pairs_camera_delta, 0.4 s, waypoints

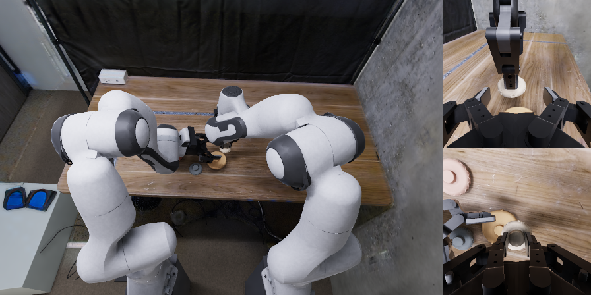R 18 -13 1200, -5 55 83, 98 -13 15, 25. L -19 6 1199, 90 7 44, 20 82 -53, 79. Camera 1114, 2 -54 -84

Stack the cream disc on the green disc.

R: position x=-10 y=-1 z=-8 rotation rx=+0.3 ry=+1.9 rz=-0.7 grip=-25 | L: position x=+18 y=-9 z=+8 rotation rx=+0.4 ry=+0.4 rz=-1.0 grip=+1
